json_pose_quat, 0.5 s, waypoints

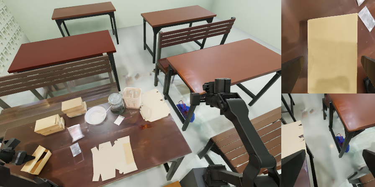R 354 -407 275, 76 -1 -65, -2 -100 -1, 86. L 165 558 93, 20 -44 -87, -26 -89 39, 85. Camera -111 -55 854, 67 -2 -75, -6 -100 -3
{"right": {"position": [0.354, -0.407, 0.275], "rotation": [0.001, 0.907, -0.013, 0.421], "gripper": 0.086}, "left": {"position": [0.165, 0.558, 0.093], "rotation": [0.215, 0.962, -0.104, 0.130], "gripper": 0.085}}

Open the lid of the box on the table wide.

{"left": {"position": [0.158, 0.527, 0.102], "rotation": [-0.067, 0.970, -0.152, 0.179], "gripper": 0.086}}
